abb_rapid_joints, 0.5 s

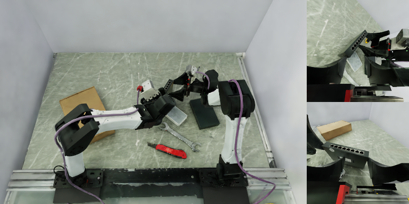R joints 5 126 56 62 -72 -4, 424 -107 88, 22 97 -3, 97 -22 -5, 77. L joints -61 105 67 -4 -44 -71, 320 -57 128, 87 -12 -48, 20 -80 56, 64. Camera -189 2 958, 52 -1 -85, -1 -100 1
T_ROB_R: MoveAbsJ [5.1,125.6,56.2,61.9,-72.2,-3.6], vmax, fine, tool0;
T_ROB_R: g_MoveTo 76.8;
T_ROB_L: MoveAbsJ [-60.5,105.1,66.9,-4.1,-44.3,-71.4], vmax, fine, tool0;
T_ROB_L: g_MoveTo 64.2;

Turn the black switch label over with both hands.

T_ROB_R: MoveAbsJ [5.9,109.7,55.2,42.2,-57.9,-3.6], vmax, fine, tool0;
T_ROB_R: g_MoveTo 64.8;
T_ROB_L: MoveAbsJ [-59.4,93.8,64.7,-16.8,-43.8,-71.3], vmax, fine, tool0;
T_ROB_L: g_MoveTo 50.3;
